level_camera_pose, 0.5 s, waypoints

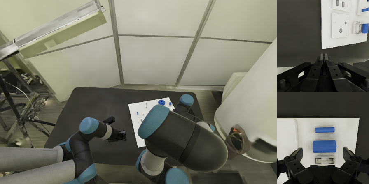R 297 893 481, 0 100 1, 23 1 -97, 85. L -77 802 322, 52 85 12, 83 -53 19, 1. Camera 959, 1 75 66, 100 -2 0
R574723370500600501523501403085 L481701330552585512583447519001

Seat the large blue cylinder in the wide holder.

R574724370500600500523500403085 L481702330552585513582447520000
